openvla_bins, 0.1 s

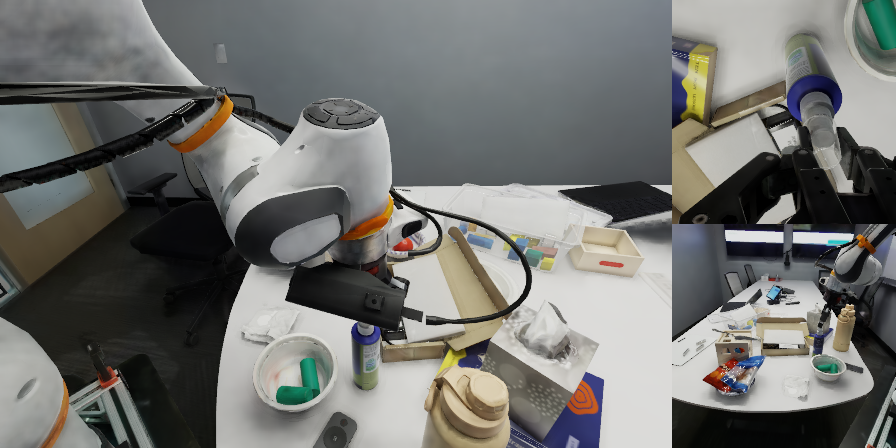R 50 136 540, 13 69 71, -93 -17 34, 24. Camera 602, -5 -84 -54

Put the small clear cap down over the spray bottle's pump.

128 130 129 128 128 128 0
